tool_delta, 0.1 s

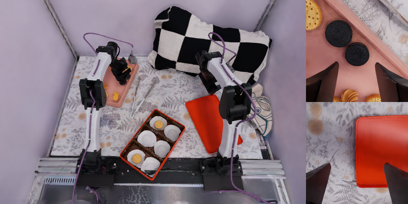R 295 848 589, 48 87 13, 29 -1 -96, 89. L -206 897 703, 38 91 18, 43 -1 -90, 58. Camera 971, -2 86 50, 100 2 0

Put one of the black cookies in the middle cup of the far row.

R500500500 L499501501499500500499
